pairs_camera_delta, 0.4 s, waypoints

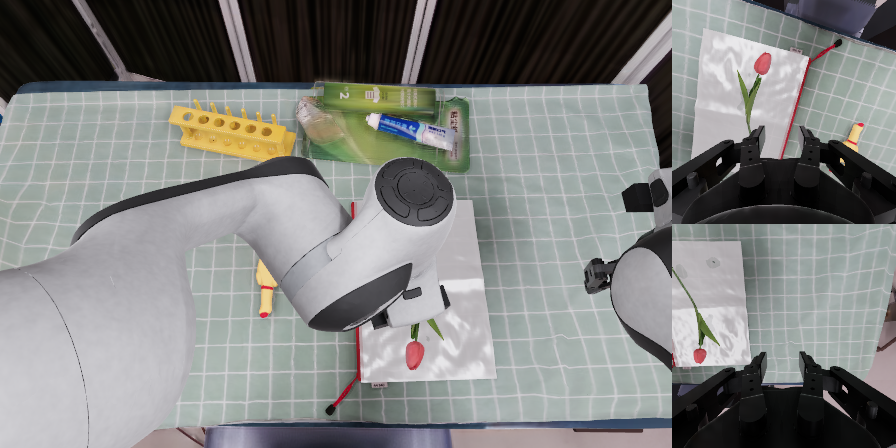R 378 82 634, 0 36 93, 100 -1 1, 40. L 67 92 697, 0 37 93, -96 25 -10, 42. Camera 845, 0 -36 -93

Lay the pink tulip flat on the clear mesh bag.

done
